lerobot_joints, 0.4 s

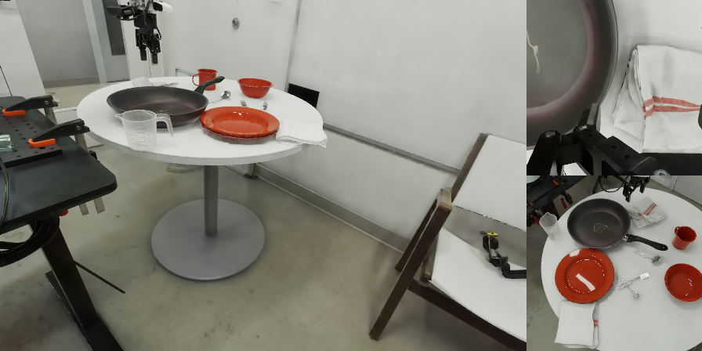R joints 13 31 9 -112 -9 141 34, 570 223 132, -3 -1 -100, 11 99 -2, 89. Camera 29 -756 340, 69 50 -53, 64 -76 11
{"j1.pos": 12.5, "j2.pos": 30.7, "j3.pos": 9.0, "j4.pos": -111.7, "j5.pos": -8.6, "j6.pos": 140.7, "j7.pos": 33.9, "grip.pos": 100}

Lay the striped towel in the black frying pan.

{"j1.pos": 15.6, "j2.pos": 37.9, "j3.pos": 8.3, "j4.pos": -102.3, "j5.pos": -9.6, "j6.pos": 139.3, "j7.pos": 37.2, "grip.pos": 100}
